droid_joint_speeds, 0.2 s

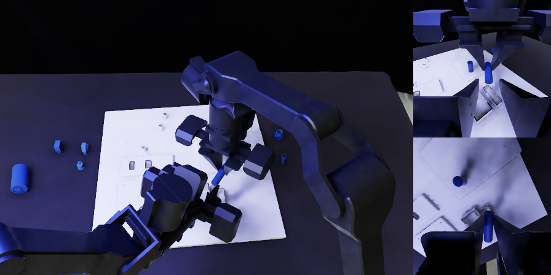R joints 32 117 101 -74 0 64, 331 -40 87, 0 0 -100, -52 -85 0, 12. L joints -51 82 26 31 -17 -8, 281 -10 101, 78 -48 -40, -52 -85 0, 30. Camera -120 -2 713, 65 -1 -76, -1 -100 0

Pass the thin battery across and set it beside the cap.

[0.00, 0.00, 0.00, 0.00, 0.00, 0.00, 0.93, 0.08, 0.31, 0.11, 0.21, 0.08, 0.06, 0.64]
